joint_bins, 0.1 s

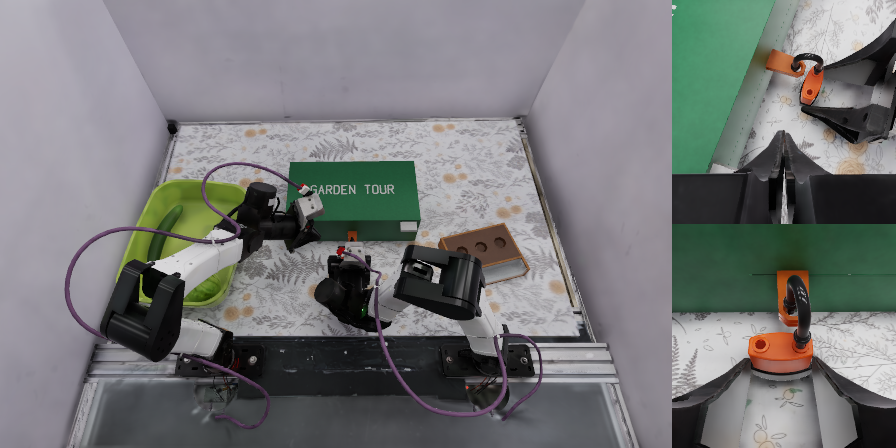R joints 73 117 42 37 69 36, 254 4 24, 98 0 -22, 0 -100 0, 48. L joints -24 78 39 -2 40 28, 272 82 118, 29 -82 -50, -94 -34 0, 0. Camera -209 11 972, 51 3 -86, 1 -100 -3

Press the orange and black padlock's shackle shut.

128 128 128 128 128 128 6 128 128 128 128 128 128 0
